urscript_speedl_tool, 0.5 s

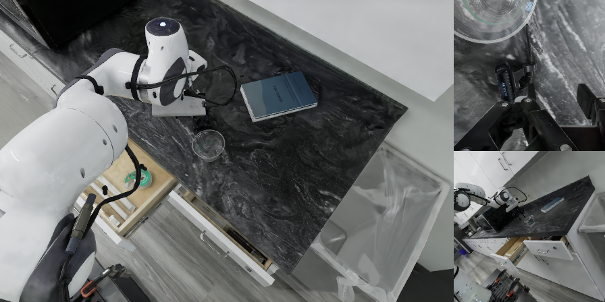R -127 759 513, 1 100 4, -100 1 -3, 49. Camera 843, 0 89 45, 100 0 0

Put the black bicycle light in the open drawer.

speedl(in_tool([-0.034, -0.046, 0.035, 0.00, 0.00, -0.08]), a=5)
rq_move(110)
